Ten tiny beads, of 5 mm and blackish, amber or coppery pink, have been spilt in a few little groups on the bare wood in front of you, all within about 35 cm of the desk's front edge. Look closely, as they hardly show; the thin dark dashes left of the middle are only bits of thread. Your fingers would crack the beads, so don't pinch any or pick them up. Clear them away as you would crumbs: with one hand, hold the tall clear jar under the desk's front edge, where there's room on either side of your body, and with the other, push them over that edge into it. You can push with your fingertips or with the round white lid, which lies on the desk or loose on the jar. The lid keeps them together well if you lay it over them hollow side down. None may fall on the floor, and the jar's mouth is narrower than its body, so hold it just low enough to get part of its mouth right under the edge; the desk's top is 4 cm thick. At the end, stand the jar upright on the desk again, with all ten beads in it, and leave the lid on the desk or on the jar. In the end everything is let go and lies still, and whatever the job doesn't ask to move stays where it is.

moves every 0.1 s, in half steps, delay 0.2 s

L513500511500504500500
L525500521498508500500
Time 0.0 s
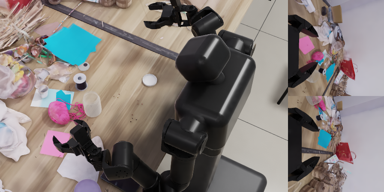C557 R501860598406525524524499597094e599891534 L421866456435528570573498569095e526892403

L542502538498514500500
L552502547496518498500
L550504545496516498500e506494470
L550500545496516500500e506494468
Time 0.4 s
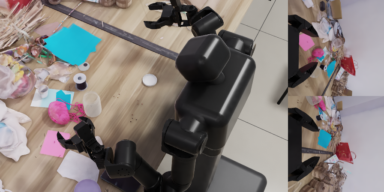C557 R501860598406525524524499597094e599891534 L426867461440529574577498563095e528892401

L554504545496516500500
L556502549496518500500
L537504530496512500500
L537502530498512500500
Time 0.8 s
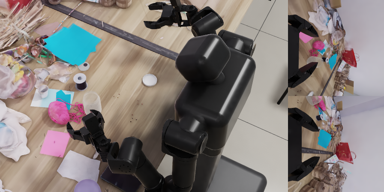C557 R501860598406525524524499597094e599891534 L437867471449531580584499554095e528891397

L548502540496516498500
L558502551496518498500e487492479
L534498532498512502500e491492480
L533504528496512502500
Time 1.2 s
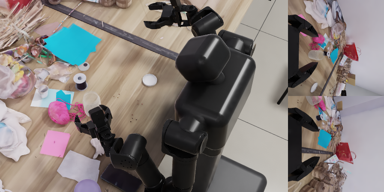C557 R501860598406525524524499597094e599891534 L446867478458534584589499545095e528891396

L546506540496516500500
L556504549496518498500
L535500530496510500500
L532502532496512502500
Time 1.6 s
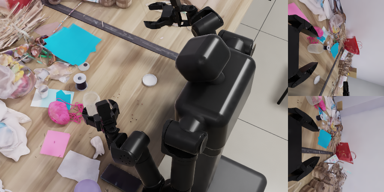C557 R501860598406525524524499597094e599891534 L454868486467536587593500536095e526890394

L544508544494516500500
L554512551494518500500
L532504532496512502500e476492493
L532508532494512500500e470490494
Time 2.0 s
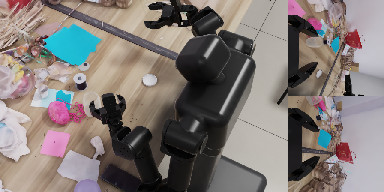C557 R501860598406525524524499597094e599891534 L463870494476539589596500526095e522889394

L538514540492514502500
L549518553492518502500
L530512532494512500500
L528514531494512500500
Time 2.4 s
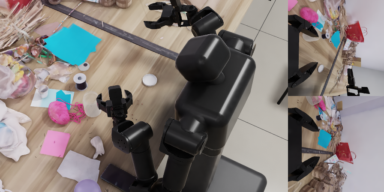C557 R501860598406525524524499597094e599891534 L471872502484543589599502516095e516888395

L538522542490514501500
L548526550488518501500
L528514531494512500500
L525518529492510500500
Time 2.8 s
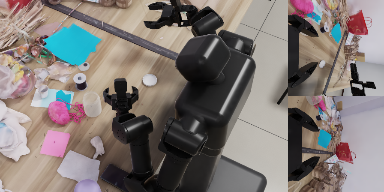C557 R501860598406525524524499597094e599891534 L479876510493548588600502506095e510887399

L536528542488514501500e457486528
L543528552488518501500e452482538
L523518529492510502500
L522520531492510502500
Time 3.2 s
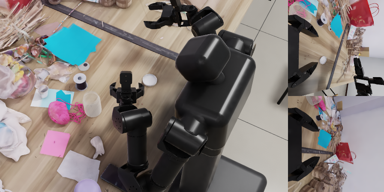C557 R501860598406525524524499597094e599891534 L486880518502554584600503497095e503885404

L534530542488514501500
L540536550484516503500
L522520531490510501500
L522520531492510502500
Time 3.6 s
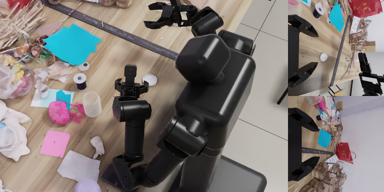C557 R501860598406525524524499597094e599891534 L492886525509560579599503487095e497883411

L532532542488514501500
L542536550486518503500e467472556
L522520531492510504500e472476535
L520520531490510501500
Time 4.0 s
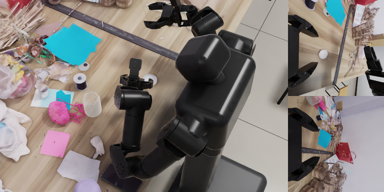C557 R501860598406525524524499597094e599891534 L499892533515567573597502478095e493880420

L530530542488514501500
L540534550486516501500
L522524531490508501500
L513522525496506502500
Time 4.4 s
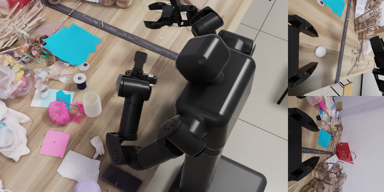C557 R501860598406525524524499597094e599891534 L505898541521572566595501469095e488875429

L511530523496504502500e487484515
L515532521494504502500e487482517
L509524518
L509520516498504502500
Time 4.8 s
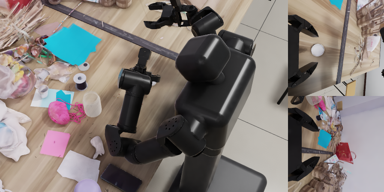C557 R501860598406525524524499597094e599891534 L509903546523575561594500465095e487872435

L505514510
L502510508
L502510508e490488501
L504512506e488486501
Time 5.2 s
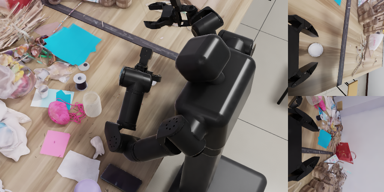C557 R501860598406525524524499597094e599891534 L510907548524577560593500463095e486870437

L496514504
L498516504
L500512504
L500506502
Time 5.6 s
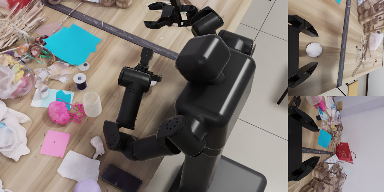C557 R501860598406525524524499597094e599891534 L511909550524576560593500463095e485869437

Le492490502
Le492490502
L494502500
L496502500
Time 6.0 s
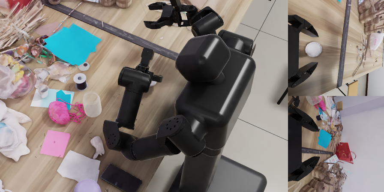C557 R501860598406525524524499597094e599891534 L512910550524576560593500463095e485869438

hold
hold
hold
hold
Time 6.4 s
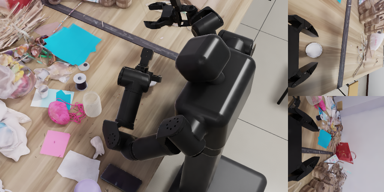C557 R501860598406525524524499597094e599891534 L511910550524577560593500463095e484868438

hold
L504512502
L506524502
L508532502
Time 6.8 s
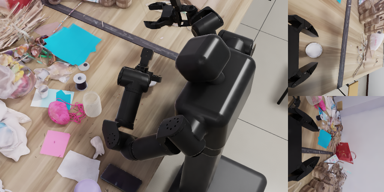C557 R501860598406525524524499597094e599891534 L511911551524576560593501463095e484868437

L510534501498500498500
Re517496511 L506526500
Re521494513 L504516500e494494500
R504502504 L504508500500500500495e490490499
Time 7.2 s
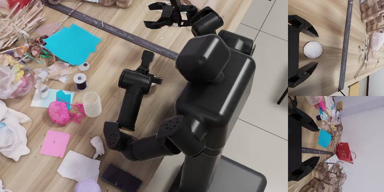C557 R500860598406524523524500597094e599891534 L512916551524577560593500463095e485869437

L498504498500500502495
L500500500500500500494
hold
hold
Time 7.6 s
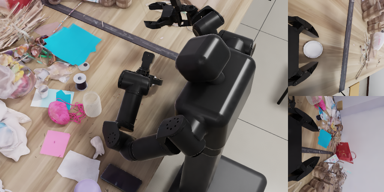C557 R501860598406525524524499597094e601891535 L512918551524577560593500463092e484868437

hold
hold
hold
hold
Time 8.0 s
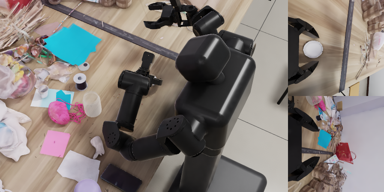C557 R501860598406525524524499597094e602890536 L512918551524577560593500463089e484868437

hold
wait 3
L500500500500500500469
L500500500500500500469
L500500500500500500475
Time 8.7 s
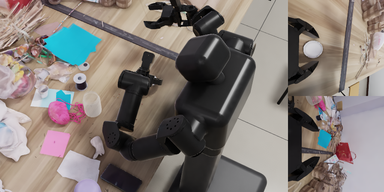C557 R501860598406525524524499597094e602890536 L512918551524577560593500463086e484868437

L500502498500500500489
L500502498498500500489
L500502498498500500489
L500484500
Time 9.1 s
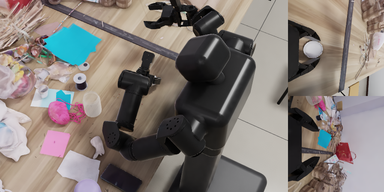C557 R501860598406525524524499597094e602890536 L512918551524577560593500463070e484868437

L500466500
R498498494496498500500e507494516 L498440504
R495494486490496499500e501494524 L498424504504500500490
R499496490492498498500 L498432504
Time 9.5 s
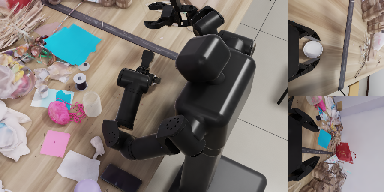C557 R500860598406525523524500597094e601890536 L512914550524577558593499463070e484867438

R491486480486496499500 L490436497514500499490e475480479
R486482467478492499500 L483432489520498495490e468484450
R484474467480492499500 L471440485518496497490
R482474461476492499500 L475440483526498493490
